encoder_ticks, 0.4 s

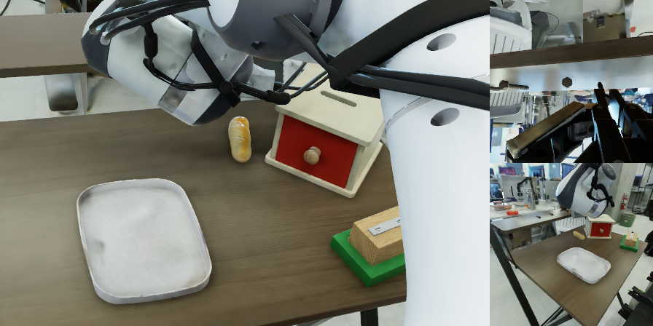R joints 4 58 5 -86 33 207 -28, 859 18 157, 84 -10 -53, 11 99 -1, 12. Camera -97 213 690, 74 -22 -63, -17 -98 15
2097,2705,2109,1065,2428,4406,1724,12

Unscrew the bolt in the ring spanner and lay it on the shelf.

2098,2707,2107,1067,2427,4400,1727,0
